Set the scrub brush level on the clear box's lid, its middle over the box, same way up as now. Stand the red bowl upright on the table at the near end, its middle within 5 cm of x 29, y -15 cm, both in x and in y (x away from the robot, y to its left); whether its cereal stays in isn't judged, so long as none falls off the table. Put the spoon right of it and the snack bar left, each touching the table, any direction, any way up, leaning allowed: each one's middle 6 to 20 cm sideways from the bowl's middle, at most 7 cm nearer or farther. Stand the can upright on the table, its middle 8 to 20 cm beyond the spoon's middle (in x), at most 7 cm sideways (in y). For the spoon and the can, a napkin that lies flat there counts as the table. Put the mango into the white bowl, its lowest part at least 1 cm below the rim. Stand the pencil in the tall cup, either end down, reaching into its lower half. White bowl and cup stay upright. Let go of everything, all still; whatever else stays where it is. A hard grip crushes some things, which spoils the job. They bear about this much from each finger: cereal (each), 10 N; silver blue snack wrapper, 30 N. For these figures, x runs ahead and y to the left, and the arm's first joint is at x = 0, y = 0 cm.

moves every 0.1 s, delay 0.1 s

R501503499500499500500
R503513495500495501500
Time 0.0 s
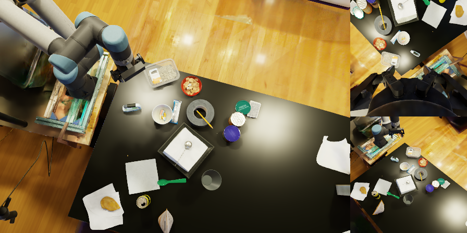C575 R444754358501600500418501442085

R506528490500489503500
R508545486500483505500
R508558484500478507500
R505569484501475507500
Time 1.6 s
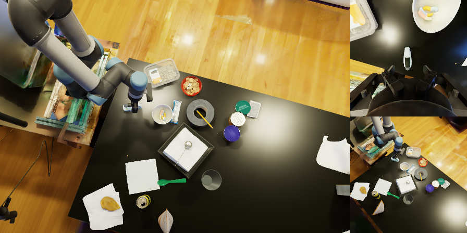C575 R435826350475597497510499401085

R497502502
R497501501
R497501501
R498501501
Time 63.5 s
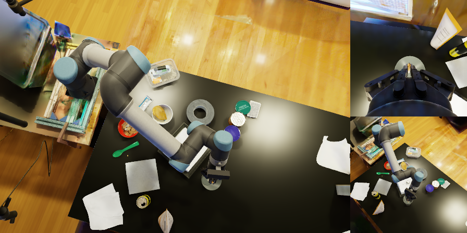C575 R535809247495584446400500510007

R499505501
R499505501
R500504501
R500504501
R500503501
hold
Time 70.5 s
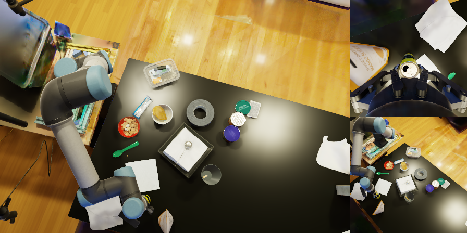C575 R453820224499600501416499554054

R500495499
R500496499
R500497499
R500498499
hold
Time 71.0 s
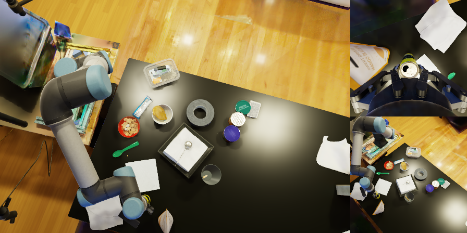C575 R453819224500600501416499554054

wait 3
R502498508
R506493530500497500490
R510487561500494500490
R511484590500491500490
R507486608500490500490
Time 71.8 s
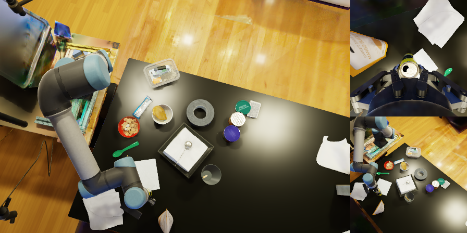C575 R455816237500600500414499551054

R501489614500489500490
R495494609500490500490
R492498591500491500490
R492501561500494500490
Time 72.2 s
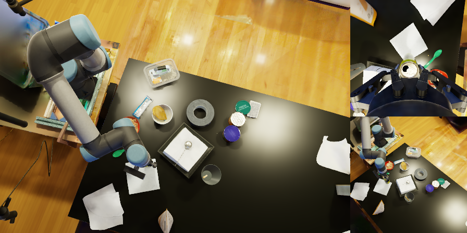C575 R455812275500600500408500540054

R495502528
R498502508
R500502502
R500502502
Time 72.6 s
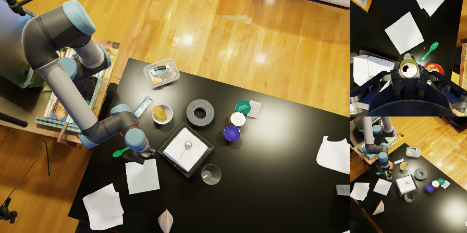C575 R454812286500600500407500536054

R500502501
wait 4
R500511500
R500530499
R499538499
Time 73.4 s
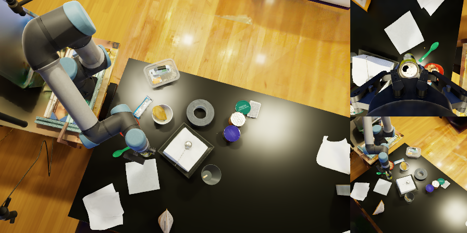C575 R454814286500600500407500536054

R499526500
R499509500
hold
hold
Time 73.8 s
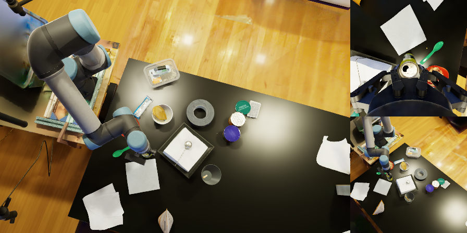C575 R454822286500600500407500536054

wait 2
R500500500500500500531
R500500500500500500531
R500494500500500500531
R500488500500500500524
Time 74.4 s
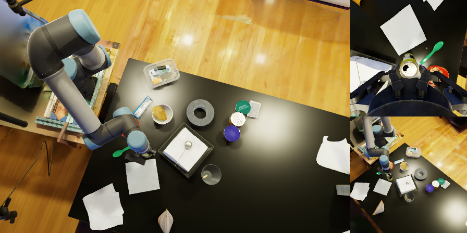C575 R454822287500600500407500536073

R500484499500500500512
R500489499
R501494498
R501497498
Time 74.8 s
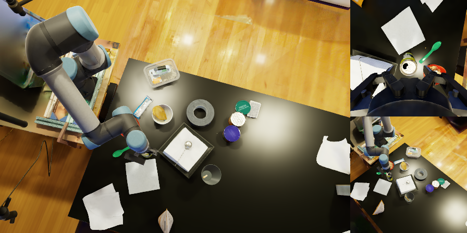C575 R454819287499600501407499536085

R501498498
R500498499
R501498499
hold
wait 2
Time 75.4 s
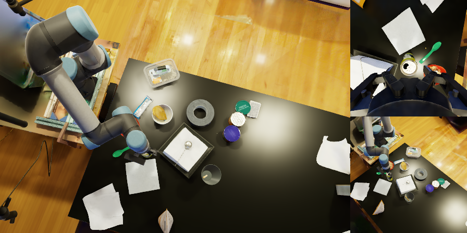C575 R454818286500600500407500536085

hold
R500492499
R501471497
R502445496
R502427498
R499428501
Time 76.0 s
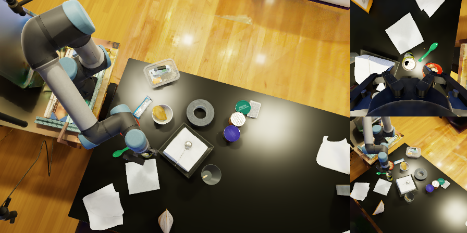C575 R454806286499600501407499536085

R498447503
R499474502
R500493501
hold
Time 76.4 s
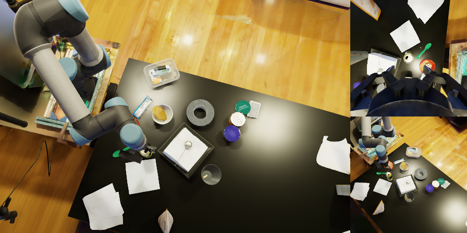C575 R454790286500600500407499536085

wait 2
R506499497500501499500
R520498488499504499500
R541497475498509499500
R563499466497513499500
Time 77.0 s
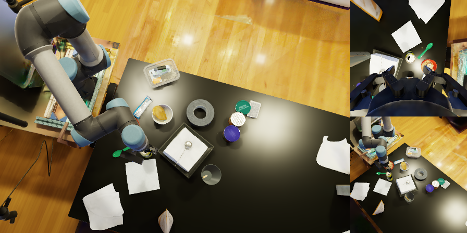C575 R458789284501600500408501539085

R580503462497516498500
R593510463498517497500
R600517467498518496500
R602523476498518496500
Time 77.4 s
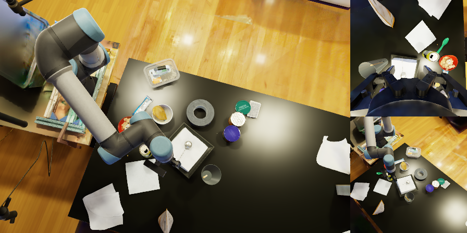C575 R486790270503600496417505556085

R596527485498517496500
R584527493499515497500
R565526498500511497500
R541519501500507499500
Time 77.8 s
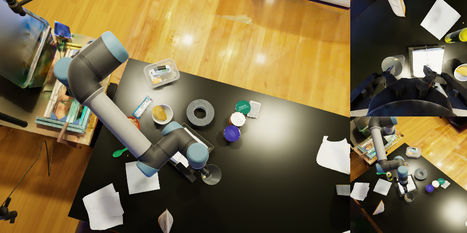C575 R522799265507599492432511572085

R518510501500503499500
R505505501
R500503500
R500502500
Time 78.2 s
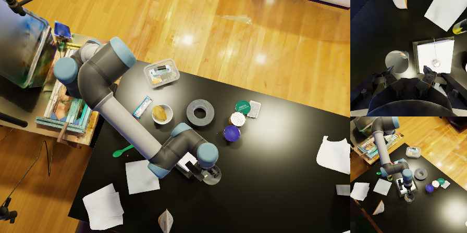C575 R527801265508599492434512574085

R500502500
R500502500
R500502500
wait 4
R501515498
R504541495
R505552495
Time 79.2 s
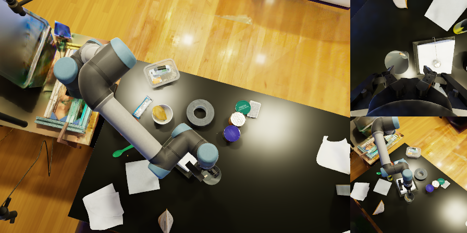C575 R527804264508599492434511574085

R502536497
R500512499
R499501500
hold
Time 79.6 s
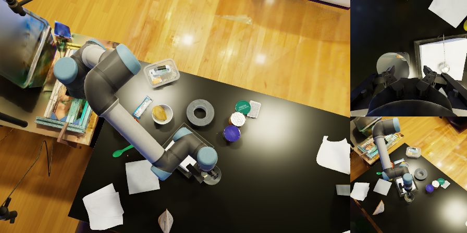C575 R528815263508599492434511574085

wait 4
R499500500500500500460
R499500500500500500460
R500500500500500500460
R500499500500500500460
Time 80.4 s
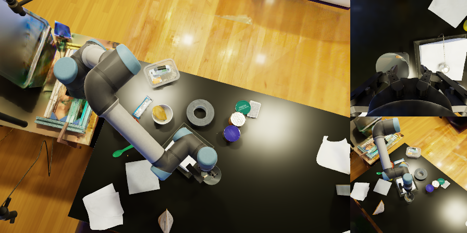C575 R528815263508599492434511574061

R500499500500500500460
R500499500500500500460
R500498500500500500472
R500498500500500500487
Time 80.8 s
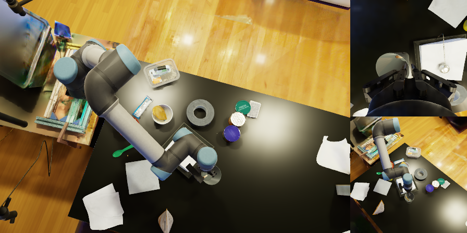C575 R528815263508599492434511574009

hold
hold
hold
hold
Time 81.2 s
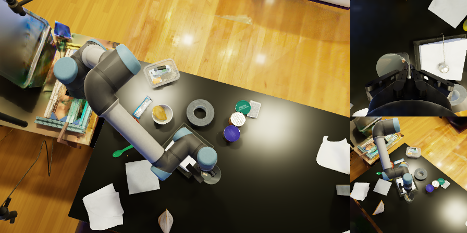C575 R528815264507599492434511574005

R501497498
R501495497
R501496496
R500498496
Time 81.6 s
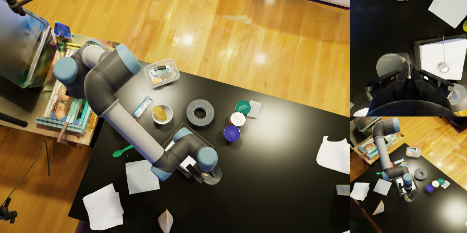C575 R528814263508599492434511574005

R500500496
R500501496
R500502496
R500503496
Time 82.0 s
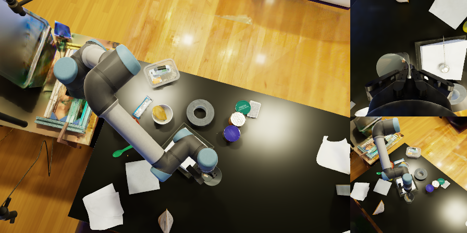C575 R528813262508599492434511574005

R499504497
R499505497
R499505497
R500505497
